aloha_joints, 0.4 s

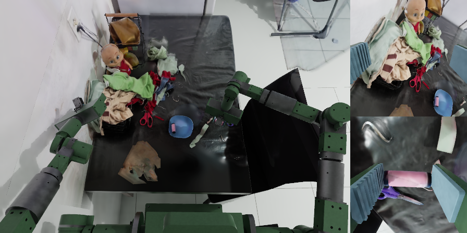R joints 11 79 -13 -73 103 83 -95, 508 -154 79, 1 0 -100, 42 91 0, 51. L joints 93 -88 -90 -123 -157 1 -49, 460 368 350, 79 0 -61, 28 -89 36, 86. Camera 48 49 1105, 43 1 -90, 2 -100 0
[1.623, -1.541, -1.569, -2.152, -2.743, 0.024, -0.848, 1.00, 0.197, 1.381, -0.222, -1.274, 1.803, 1.453, -1.661, 0.59]

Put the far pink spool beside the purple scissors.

[1.623, -1.541, -1.569, -2.152, -2.743, 0.024, -0.848, 1.00, 0.138, 1.340, -0.264, -1.315, 1.759, 1.385, -1.649, 0.12]
